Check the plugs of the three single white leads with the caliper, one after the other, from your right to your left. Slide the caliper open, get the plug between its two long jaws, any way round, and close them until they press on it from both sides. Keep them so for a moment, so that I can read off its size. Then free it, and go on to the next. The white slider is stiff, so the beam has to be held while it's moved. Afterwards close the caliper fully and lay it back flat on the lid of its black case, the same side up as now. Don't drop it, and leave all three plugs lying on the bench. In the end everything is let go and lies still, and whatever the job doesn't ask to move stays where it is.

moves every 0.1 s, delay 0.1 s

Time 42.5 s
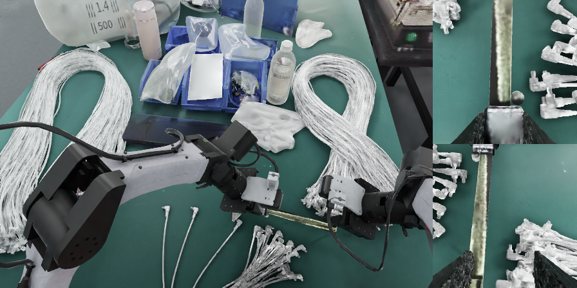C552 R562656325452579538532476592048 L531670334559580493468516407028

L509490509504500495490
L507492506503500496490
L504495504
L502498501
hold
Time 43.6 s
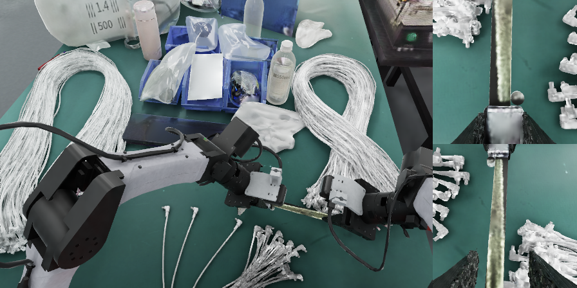C552 R562657325451579537533477592040 L534667336564577497469522408028

R497516501
R498515501502501498500
R497516501
R497515501
R497513503
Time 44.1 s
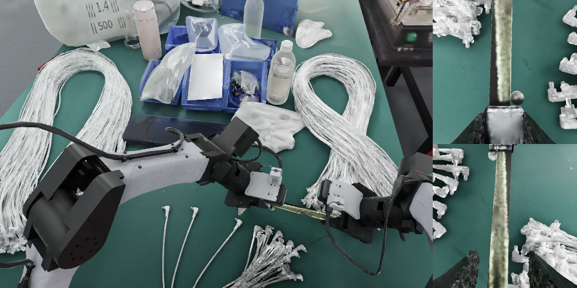C552 R562660325451579538532476592040 L534667336564577497469522408028

R497513503
R497512502
R497511500
R497509500
R497509500
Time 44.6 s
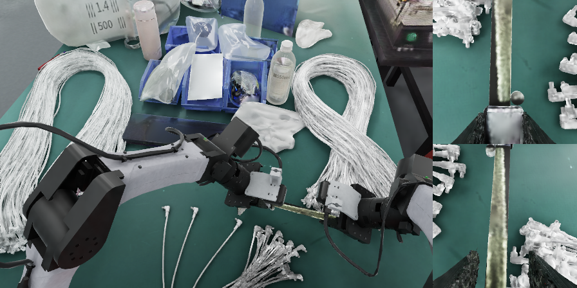C552 R562661325452578539532475591040 L534667336564577497469522408028

R496509499
R497509499
R497507499
R500503501
R501502501
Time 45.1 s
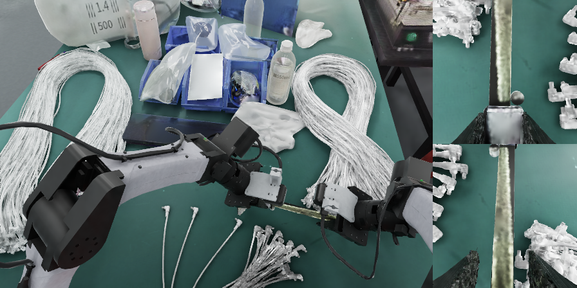C552 R561663325451578539533475591040 L534667336564577497469522408028

hold
hold
hold
hold
R500500500501500500460
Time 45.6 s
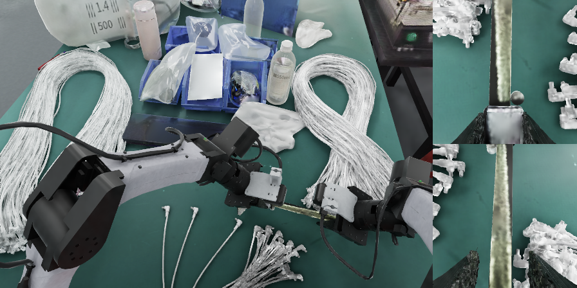C552 R561664325452579539533475591040 L534667336564577497469522408028

R500499500501500500460
R500499500501500500482
R500498500501499500484
R500498500501499500484
R500498500501499500484
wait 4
R498501502 L502502499
R496503503 L504503499
R494505504500500500490 L507505499499500501490
R492508504 L509506498
R491509505 L511507498
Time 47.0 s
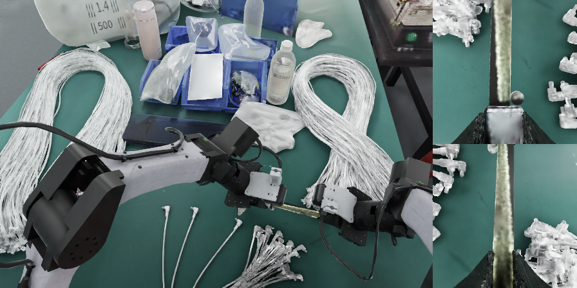C552 R561664325452579539533475591016 L534668336563578497469522408028

R492510506499500500490 L514508498
R493512506 L516509497498501500490
R494512504 L516510496
R495513503 L515511496
R495512502 L514510495
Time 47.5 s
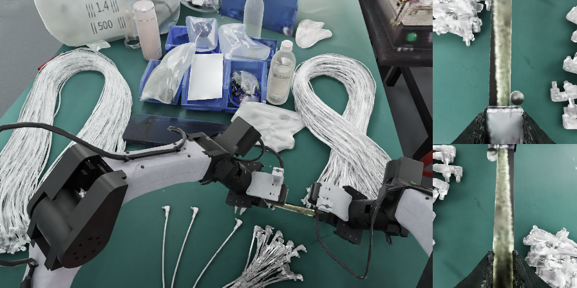C552 R559665327452578540533474591016 L534668337562578497469522408028

R496511502 L513509495
R496510501 L513508495
R497509501 L513508495
R497509501 L513508495
R496509501 L511507496
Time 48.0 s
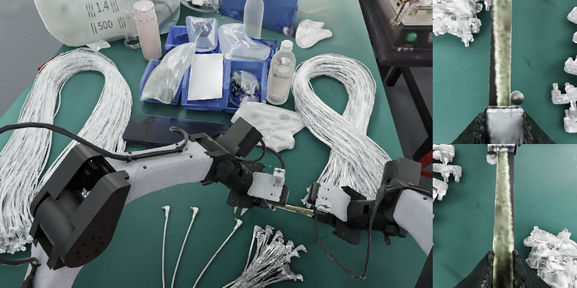C552 R559666327452578540534475591016 L535669337562579497468522408028

R496507500 L507506497
R497503501 L505502498
L504499500
L503498501
L503498501
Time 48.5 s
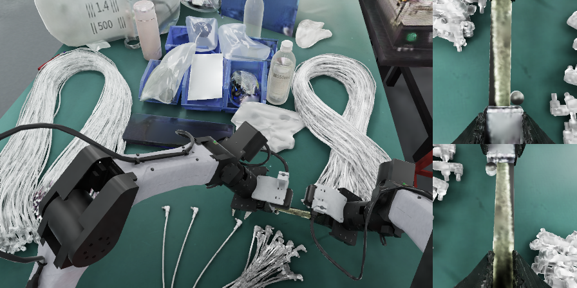C552 R558668327453579538533476591016 L537671336561579495468519407028

L502498501
L502498500
L501498501
L501498500
L501498501
L501498500
L501498501
L501498500
L501498500
hold
R500501499500500502490 L501501499
R499504498 L500503498501500500490
R499507496501500504490 L500505495501500501490
R498510493501500505490 L499507492501500503490
R497512489501500506490 L498508489502500504490
R497512487501500507490 L497508487502500505490
R498509489501500506490 L497506489502500504490
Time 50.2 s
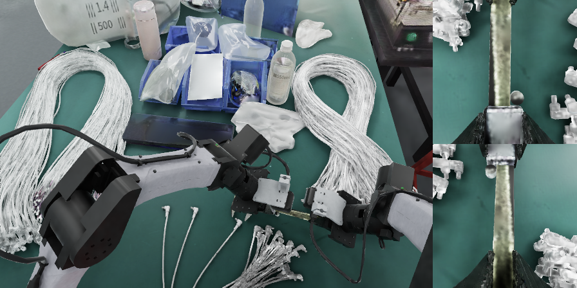C552 R558671325451578539534476591016 L537673334560580496468519407028

R498505491502500506490 L496502492502500504490
R499504493501500504490 L495502494502500503490
R500504493501500504490 L493503495501500503490
R501504493501500504490 L491504496
R503505492500500503490 L490505497
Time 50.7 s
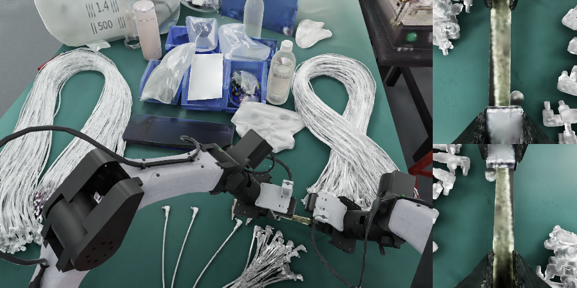C552 R558672325449576540534475591016 L538674333559581497467520408028

R505504492 L488505497
R505504491 L487506498500499503490
R506503491 L486505498500499503490
R506503490 L484506498501499504490
R507502490 L483506499501499504490
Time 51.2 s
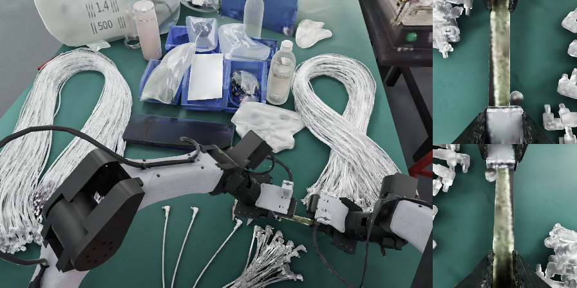C552 R559673325448575541534474591016 L539674333561579496467521408028

R507502490 L481506500501499505490
R506502490 L480506500501499506490
R505502490 L480506500501499507490
R505501490 L479506500501499507490
R504501490 L479505500501499507490
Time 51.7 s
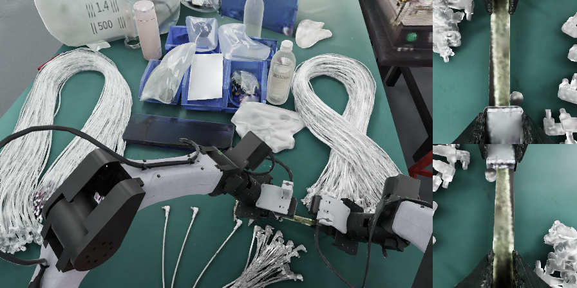C552 R560673325448575541534474590016 L540674333562578496467521408028

R504501491 L479506500501499507490
R503501493 L480505499501499507490
R502501495 L481505501501499507490
R503501498 L483505503502499507490
R503501500 L486505504502499507490
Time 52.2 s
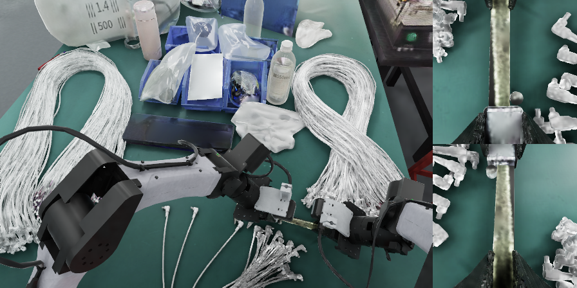C552 R560673322445574540534476591016 L539674331562578495467520408028

R503501500 L488504504502499506490
R504501500 L490504504502499505490
R504501500 L492505503502499505490
R504502500 L494505502501499504490
R504502500 L495505502501499504490
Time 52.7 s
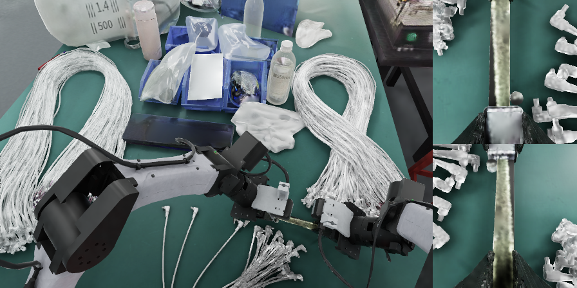C552 R559672322445573540535477591016 L537673331561579496466520408028

R504501501 L496505502501499503490
R504500501 L497504502
R504500501 L497504502
R503500501 L497503501
R503500501 L498503501
R503500501 L498503501
R503500501 L498503501
R503500501 L498503501
R503500501 L498503501
R503500501 L498503501
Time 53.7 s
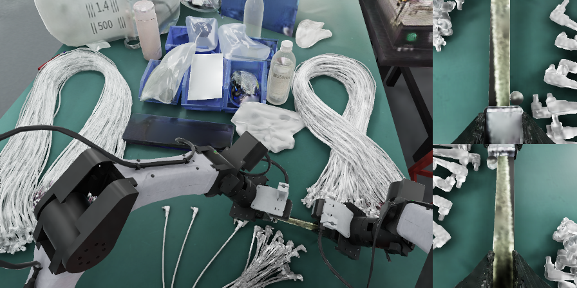C552 R560673322445573540535477591016 L536674331559580496466520408028

R503500501 L498502501
R501499502 L501501500
R499499503 L504500499
R497499503 L505500499
R496498504 L507499498
R494497504 L510498497
R495497504 L511498497
R495497505 L512497496
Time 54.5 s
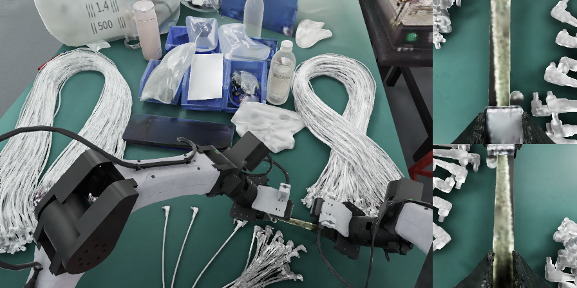C552 R559673322446575539535478591016 L536674332557582498466521408028

R495497504 L513497496499501497490
R495497504 L513497496498501497490
R496497504503499501490 L513497496498501496490
R496497504503499501490 L514497496498501496490
R495497504503499501490 L514497496498501495490
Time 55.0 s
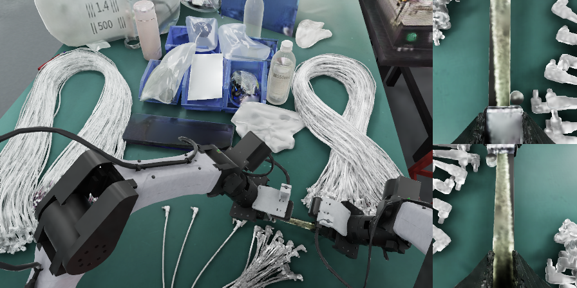C552 R559673322447575539535478591016 L535674332555583499466521408028

R496497504503499501490 L514497497498501495490
R496498503 L512498498498501495490
R496498502 L511499498498500496490
R496499501 L510500497497500496490
R496498501 L509499497497500496490
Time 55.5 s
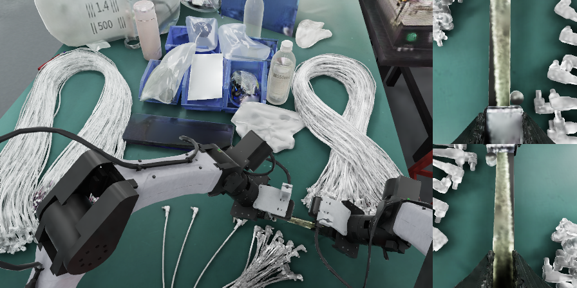C552 R559673323448576539536477591016 L536674332555584499466521408028

R495498501 L508498497497500496490
R495497501 L508498497497500496490
R496497501 L508498497498500496490
R495497501 L507497497498500496490
R495496501502498503490 L506496497498500497490
R495496501502498503490 L506496497498500497490
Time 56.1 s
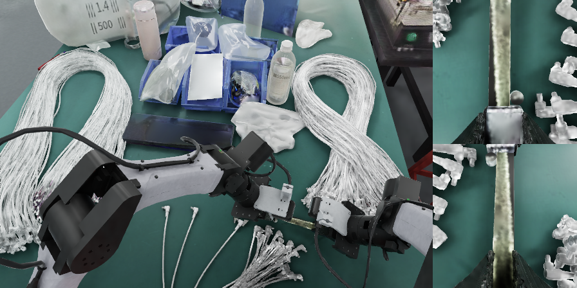C552 R560673322449577539536477591016 L536674332555583498466521408028

R495496501502498503490 L506496497498500497490
R495496501502498503490 L505496498498500497490
R495496501502498503490 L505496498498500497490
R495496501502498503490 L505496498498500497490
R495496501502499503490 L505496498498500497490
R495496502502499502490 L504496498
R495496502502499502490 L504496498
R496497501501499502490 L503496499
R497497501 L503496499
R497497501 L501497500
